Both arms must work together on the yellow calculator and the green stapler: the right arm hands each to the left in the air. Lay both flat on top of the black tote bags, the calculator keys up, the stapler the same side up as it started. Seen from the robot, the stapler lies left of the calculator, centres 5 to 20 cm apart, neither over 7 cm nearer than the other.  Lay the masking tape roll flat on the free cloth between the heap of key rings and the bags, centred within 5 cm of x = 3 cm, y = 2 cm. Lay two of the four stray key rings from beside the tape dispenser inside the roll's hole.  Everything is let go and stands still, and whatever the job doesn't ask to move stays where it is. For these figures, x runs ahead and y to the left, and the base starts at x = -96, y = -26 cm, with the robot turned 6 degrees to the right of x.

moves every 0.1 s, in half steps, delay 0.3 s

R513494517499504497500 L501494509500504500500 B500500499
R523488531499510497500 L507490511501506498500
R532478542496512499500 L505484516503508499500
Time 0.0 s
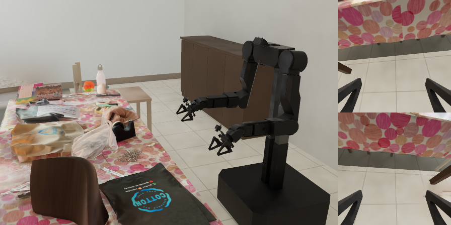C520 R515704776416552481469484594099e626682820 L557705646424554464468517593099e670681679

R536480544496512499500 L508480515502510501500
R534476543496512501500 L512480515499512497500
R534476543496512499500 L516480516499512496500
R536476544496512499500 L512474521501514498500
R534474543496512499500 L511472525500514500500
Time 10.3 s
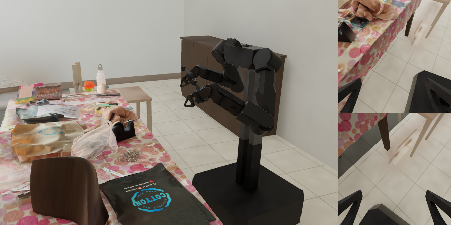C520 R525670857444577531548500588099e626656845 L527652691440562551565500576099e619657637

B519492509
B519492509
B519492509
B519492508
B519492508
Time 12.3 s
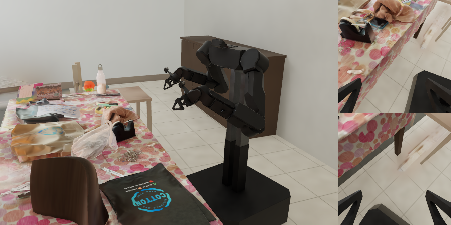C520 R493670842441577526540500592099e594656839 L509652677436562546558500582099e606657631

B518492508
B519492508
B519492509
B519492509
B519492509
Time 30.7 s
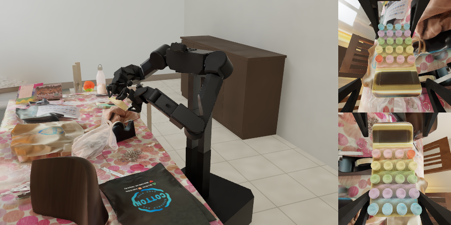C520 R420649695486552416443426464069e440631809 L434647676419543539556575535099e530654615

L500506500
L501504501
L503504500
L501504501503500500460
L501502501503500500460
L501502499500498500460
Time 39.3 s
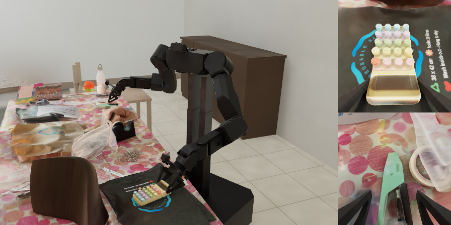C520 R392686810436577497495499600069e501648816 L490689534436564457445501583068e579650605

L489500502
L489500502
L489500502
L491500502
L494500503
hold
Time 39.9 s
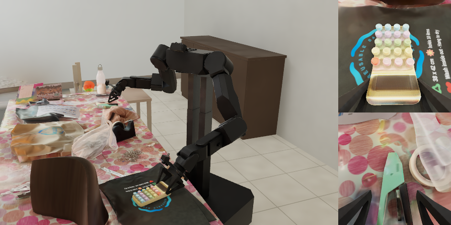C520 R392686810436577497495499600069e501648816 L490689533436564457445501583068e578650605

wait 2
R492518500 L499504501
R483536499 L500508500
R482546498 L500506500500498500523
R483542496 L501506501501498499523
R485530498 L500504503501500499521
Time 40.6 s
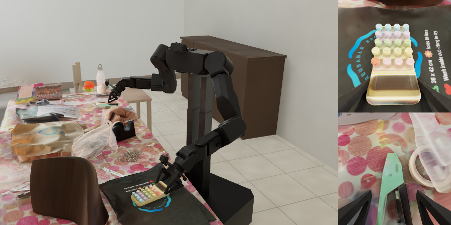C520 R390689811436576498496500600070e500649815 L489690534436563457445501584068e578650605

R487526498 L501502501500500500505
R492512500 L503484500
R494502497 L503466500
R494494497 L503454497
R494494497 L502446496
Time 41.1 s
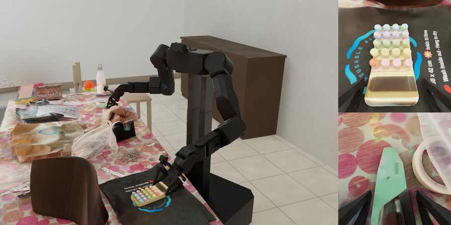C520 R388697811436577498497500600070e497651813 L489690534437565457445501583089e577651605

R494494497 L506450492
R494494497 L512462489
R494496497 L515466487
R497498497 L519470485
L516466485
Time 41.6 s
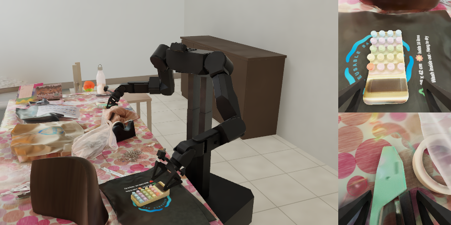C520 R388697811436577498497500600070e497651813 L486684536436565459446500584089e577650605

L516466485
L515466487
L516468488
R500500500499500501460 L518472487
R500500500499500501460 L518478487
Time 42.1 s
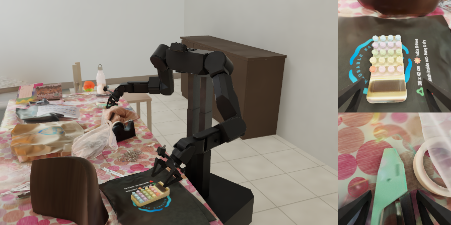C520 R388696811436577498496500600070e496651814 L486681536436565459446500584089e578650604

R501500501500502500460 L518482487
R501500501500502500460 L516484488
R500500500500500500460 L516484488
R501502501500500500460 L515488489
L506494495
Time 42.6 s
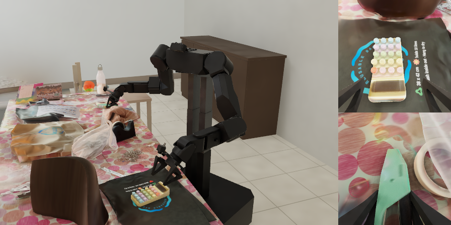C520 R388696810436577497495500600046e496651814 L487679536436565459446500584089e578649604

hold
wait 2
R500480500 L496494520500506500500
R500458500 L491486541500512500500
R495436488500500508490 L489484553500516500500
R486416475500498518490 L493494558501516499500
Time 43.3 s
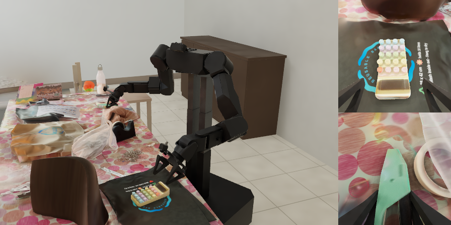C520 R388696810436577498496500600046e496651814 L488677535436564458446500584089e580649604

R488414463500498524490 L495500551500514497500
R492420456499498528490 L496496544499512499500
R497430452497498527490 L496498541500510500500
R502458469499500517490 L500506530501508499500
R493448463497498521490 L500508530503508497500
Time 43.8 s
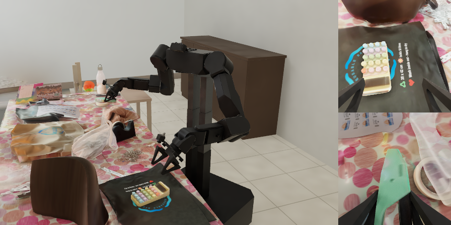C520 R385680805428569497496499600046e497652813 L485671546431563466456501590089e583649605

R494438460497498524490 L500502533500508497500
R494428452499498528490 L498500540500510497500
R496448466499500520490 L500506530501508499500
R502454458499494520490 L498504531501508499500
R505452449502488523490 L498504542500512497500
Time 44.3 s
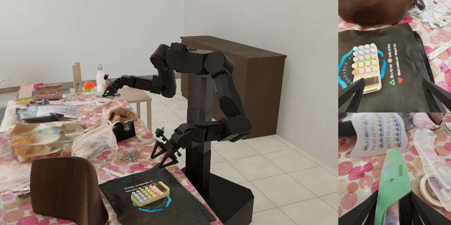C520 R384669797417556497495498600046e500655810 L483668553429564471463500593089e584649606

R508458449500488518490 L496502541500512497500
R511466447503484516490 L495500545501512499500
R514472441508480517490 L493500552501514499500
R522482437509476513490 L492498563500518497500
R526486439511474512490 L492496563500518497500
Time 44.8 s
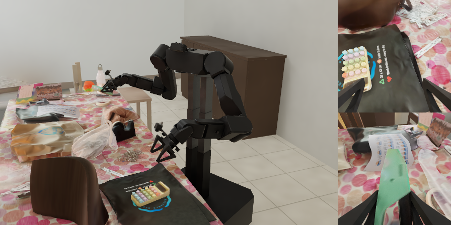C520 R384659788410543491488495599046e501657808 L481665560426563476470500595089e585650606

R527490443512472511490 L491494562500516497500
R531496445512472508490 L491496562500516497500
R530496443515474508490 L490496563501518499500
R528492442514472509490 L488498565501518499500
R529490439512470511490 L488498562501518499500
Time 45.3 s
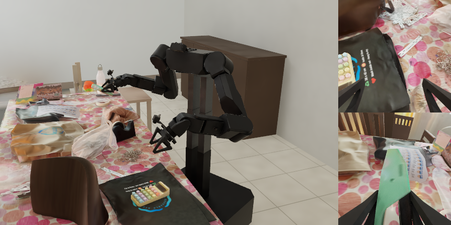C520 R388655773410534474467483593046e503655809 L479660574424563486483501599089e586650607

R527492443515472511490 L487496566501518499500
R526488439515470511490 L484496566499518499500
R524484438515468511490 L479492570499520501500
R522480437515468511490 L477492567498518504500e481518509
R522482437514470512490 L475492568498518504500e478522512
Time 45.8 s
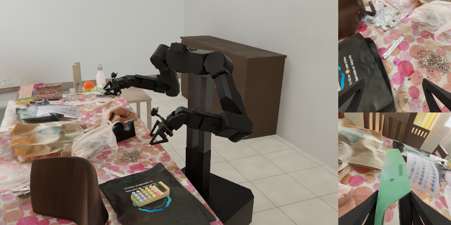C520 R394656760415532458448469580046e504652812 L477657586423564496497502600089e585650607

R524484438515468514490 L471490572497520506500
R526486436514468512460 L471492569494518505500
R526486439515470511460 L471496569494518505500
R526484436514468512460 L471494572495520507500
R527484435514468512490 L470492568491518508500
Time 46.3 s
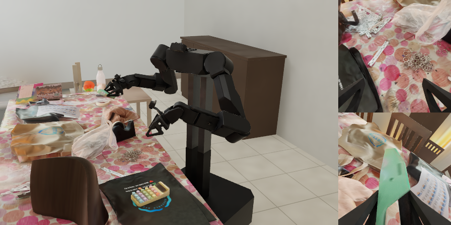C520 R399654746425531441434454560044e499648815 L473654600422563504511507599089e583652608

R527486438515468511490 L468490566491518508500
R526482436514468512490 L464488570490520509495
R526482436512468513490 L465490566488518511495
R527484435512468513490 L465490569491518511495
R525482435512468513490 L467492568490518509500
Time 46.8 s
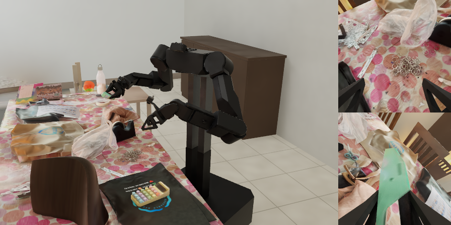C520 R404653733439535428426443535044e489645818 L468653613421560510524517596088e578654608

R526478433512468513490 L465490569490520509500
R526480436512468513490 L467488568488518511500
R527480435511468512490 L465488566488518511500
R526480436511468512490 L468488572491520511500
R526480436511466515490 L467488568491518511495
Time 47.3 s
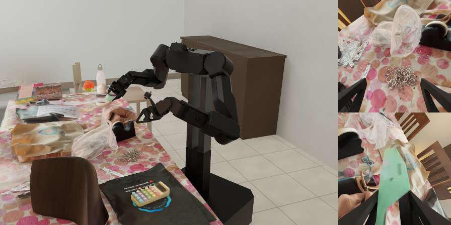C520 R410653719456540420425434508044e475641819 L461651626418556514535529589083e570657610

R527484438512468513490 L470488568490518509495
R527484438512468513490 L468488569488518511500
R529482439512468513490 L467486568488520511500
R527482443511470512490 L469488571490520509500
R527486446511470512490 L467488565490518509500
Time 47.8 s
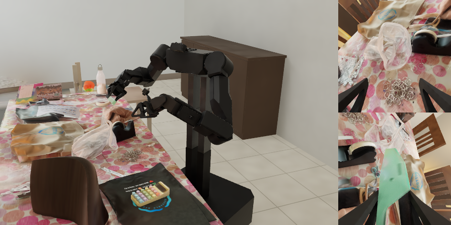C520 R415651705474547416433429481044e456636816 L455649639417552519544542579078e562659611

R517488465507480507490 L471488569491518511495
R506490486501492504490 L468488566488518511495
R501494499 L471488569490520509500
R501496499 L469486568490518509500
R501496499 L468490566490516509500
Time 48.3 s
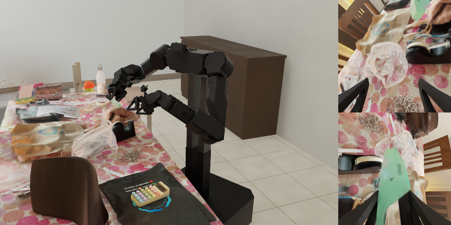C520 R420650695485552416443426464044e440630810 L449648652416549525552554567073e552659613

R501496499 L469492568490518509500
L469492568490518507495
L470490562488518508495
L476496543494512505500
L478500536497508503500
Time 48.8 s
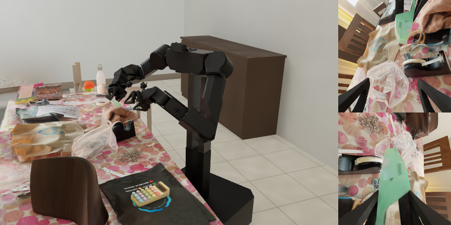C520 R420650695486552416443426464044e440630810 L444644666417545532555565552071e542659615

L480502537494508503500
L478496544494512503500
L481494533496508504500
L483500523497504503500
L486504526499506501500
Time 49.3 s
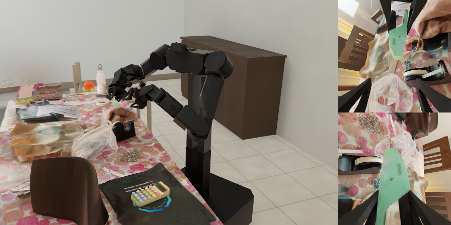C520 R420650695486552416443426464044e440630810 L440643675418544537557571543068e535657616

L484500527499506501500
L484498527497506503500
L486498526496506501500
L486500526497506500500
L486498523
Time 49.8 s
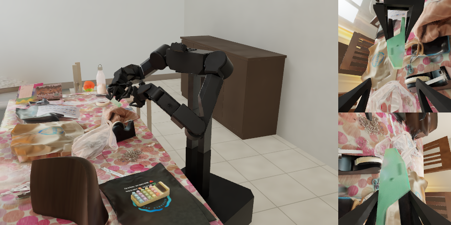C520 R420649695486552416443426464044e440630810 L438642678418543538556574538068e531656617

L489502518
L492502512
L492502510
L494502511
L494502511
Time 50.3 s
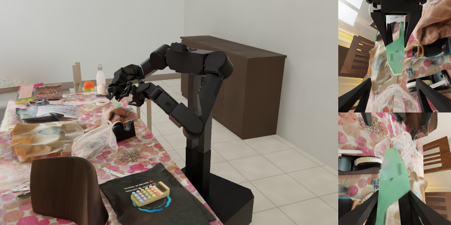C520 R420649695486552416443426464044e440630810 L437642680418543539556574536068e529655618

L495502510
L497502505
L497502503
hold
hold
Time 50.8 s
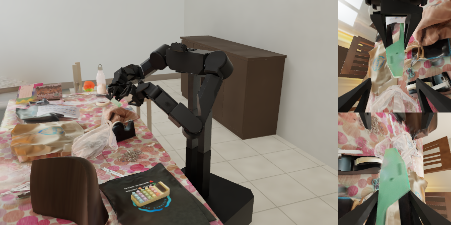C520 R420649695486552416443426464044e440630810 L436642681419543539556574536068e528655619

hold
hold
L487508506
L474516516501500501500
L468522524504498502500
L469522522
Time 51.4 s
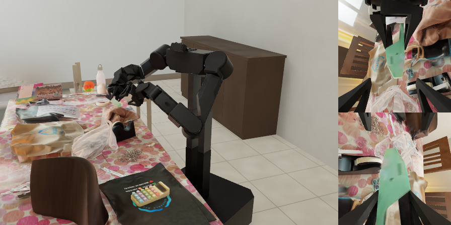C520 R420649695486552416443426464044e440630810 L435642681418543539556575535068e527656620

L485520516
L484518512
L481514512503498500500
L479516516
L489512512504500499500e494496500
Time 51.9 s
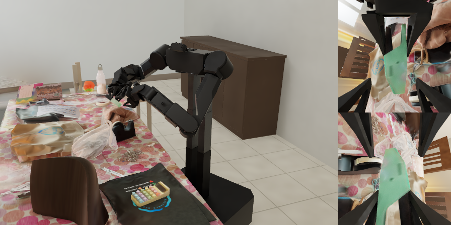C520 R420649695486552416443426464044e440630810 L429646685417541538554576536068e523656623

L493514507e496494496
L493516504
L487510498500498500500
L487506501
L487504506501498501500
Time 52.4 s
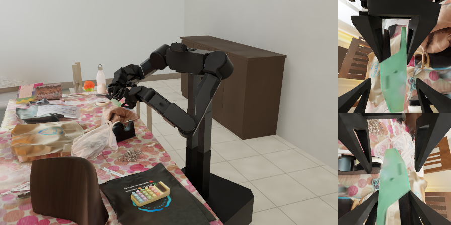C520 R420649695486552416443426464044e440630810 L425649689418541539555575538068e520656625

L490502507
L496502504e496490493
Le498490489
L502504496
L502502490
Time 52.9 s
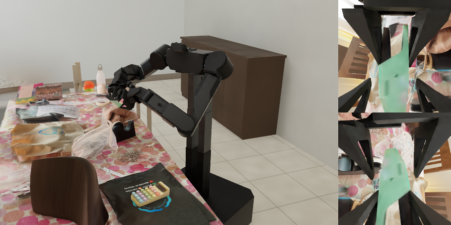C520 R420649695486552416443426464044e440630810 L422650690416539537553575540068e519656626

L502504490501498499460
L500500494501500499460
L500502494500500500460
L500502494500498500460
L502502493500500500460
